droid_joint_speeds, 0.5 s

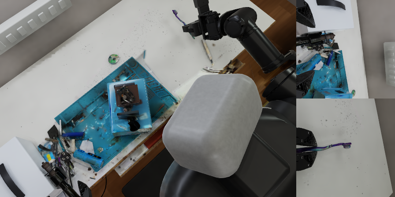R joints -2 -38 -11 -103 -67 60 -34, 490 -463 55, 59 -18 -78, -31 -95 -1, 10. L joints 56 6 50 -162 28 49 -33, 273 337 207, 80 -21 -57, -26 -97 -1, 92. Camera 112 126 1013, 23 -21 -95, -67 -74 0

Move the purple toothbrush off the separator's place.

[-0.01, 0.07, 0.10, 0.17, 0.25, -0.14, 0.21, 0.62, 0.00, 0.00, 0.00, 0.00, 0.00, 0.00, 0.00, 0.00]
